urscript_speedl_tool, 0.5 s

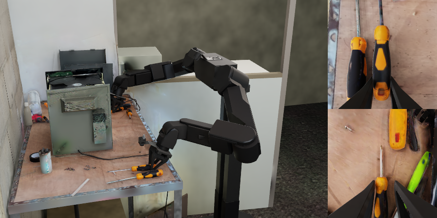R -294 766 2079, -32 91 -27, -66 -1 75, 30. L -48 759 1396, -45 88 -14, -28 1 96, 25. Base. Camera 783, 0 34 94, 100 0 0

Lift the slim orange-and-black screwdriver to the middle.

speedl(in_tool([-0.002, -0.005, 0.006, 0.01, 0.00, 0.00]), a=5) # right
rq_move(255) # right
speedl(in_tool([-0.015, 0.010, 0.011, -0.01, -0.03, 0.00]), a=5) # left
rq_move(153) # left
set_base([0.000, 0.000, 0.000])
